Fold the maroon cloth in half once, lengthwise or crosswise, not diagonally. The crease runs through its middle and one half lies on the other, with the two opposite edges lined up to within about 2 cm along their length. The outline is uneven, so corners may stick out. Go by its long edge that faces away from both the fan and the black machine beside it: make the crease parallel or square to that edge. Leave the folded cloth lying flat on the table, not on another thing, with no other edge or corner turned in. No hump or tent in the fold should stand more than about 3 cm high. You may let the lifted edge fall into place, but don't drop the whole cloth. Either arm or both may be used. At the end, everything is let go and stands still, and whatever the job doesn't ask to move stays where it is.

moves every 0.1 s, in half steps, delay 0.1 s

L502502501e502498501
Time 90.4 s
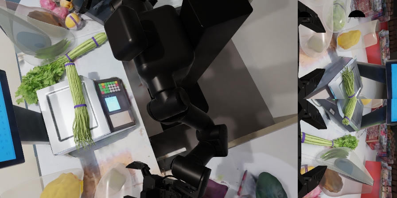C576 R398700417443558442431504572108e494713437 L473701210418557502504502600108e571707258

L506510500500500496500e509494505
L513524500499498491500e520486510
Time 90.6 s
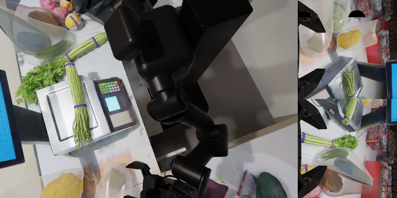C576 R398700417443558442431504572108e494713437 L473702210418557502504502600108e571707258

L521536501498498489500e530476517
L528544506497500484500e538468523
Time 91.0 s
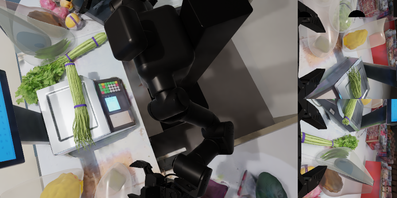C576 R398700417443558442431504572108e494713437 L478710210425566500503504600108e579700263

L553564511496498475500e551434534
L561566514497500473500e552424532
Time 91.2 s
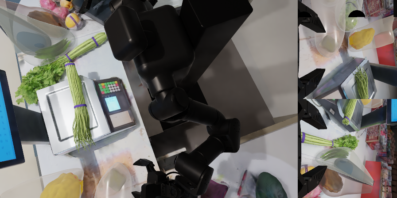C576 R398700417443558442431504572108e494713437 L482715211429570499503505600108e582696265

L570564518498500471500e550412533
L578562520498500470500e547400534
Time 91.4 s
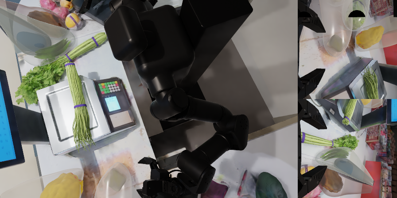C576 R398700417443558442431504572108e494713437 L489723212437578497503506600108e588686269

L585558523497500467500e539388532
L592552523497500467500e531378531
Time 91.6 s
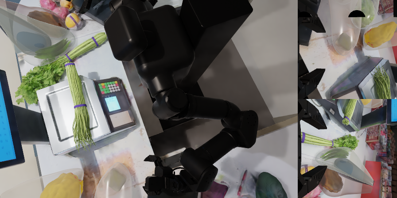C576 R398700417443558442431504572108e494713437 L497728214446584496504507600108e593675272

L593542524497502469500e521372529
L595534525497502469500e510366525
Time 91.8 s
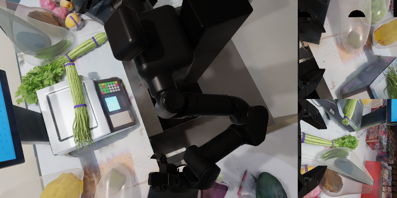C576 R398700417443558442431504572108e494713437 L506733216455589495505508600108e595663275

L597528525497502467500e497362520
L597518525497502467500e484362515
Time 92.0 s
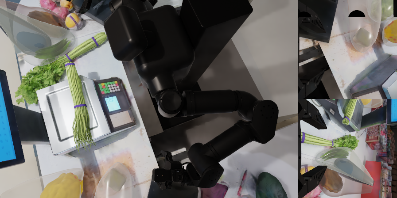C576 R398700417443558442431504572108e494713437 L513735218462592494506509599108e595653277

L593510524497502469500e472362513
L590502523497502469500e458366510
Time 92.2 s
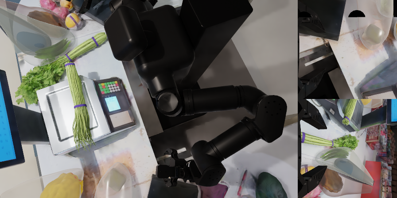C576 R398700417443558442431504572108e494713437 L524736221474596492508510599108e593636279

L585494523498504471500e447372504
L578488518497504473500e437380502
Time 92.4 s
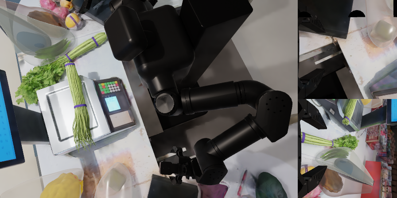C576 R398700417443558442431504572108e494713437 L532736223483598491510510599108e588623279

L575484517497502473500e430390498
L567482516497504473500e426402494
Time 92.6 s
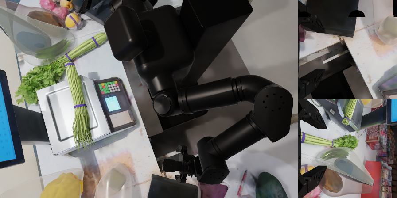C576 R398700417443558442431504572108e494713437 L539734224492599490511511599108e581612279

L557480513498504478500e424414493
L549478512499504480500e424426491
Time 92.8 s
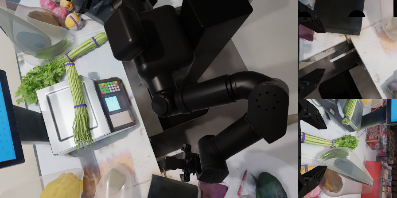C576 R398700417443558442431504572108e494713437 L544733225497599489513511598108e576606279

L545478510498502482500e426438492
L538482508497502484500e433450492
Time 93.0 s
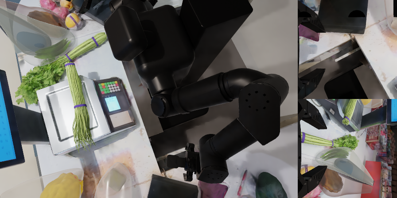C576 R398700417443558442431504572108e494713437 L549730226505599488515512598108e567597278

L530484507499502487500e441462491
L521486506500502489500e453470493
